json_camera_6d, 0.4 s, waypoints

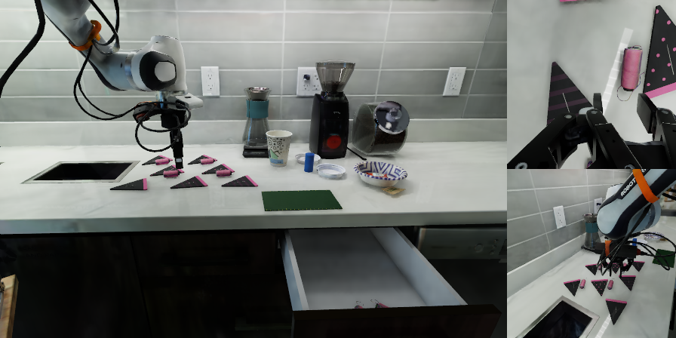R -230 -20 839, -1 92 38, -29 -37 88, 40. Camera 351, 0 -93 -38
{"arm": {"position": [-0.230, -0.020, 0.839], "rotation": [-0.956, 0.104, -0.275, -0.294, -0.366, 0.883], "gripper": 0.040}}

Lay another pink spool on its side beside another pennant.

{"arm": {"position": [-0.099, 0.014, 0.738], "rotation": [-0.847, 0.076, -0.527, -0.520, -0.332, 0.787], "gripper": 0.068}}
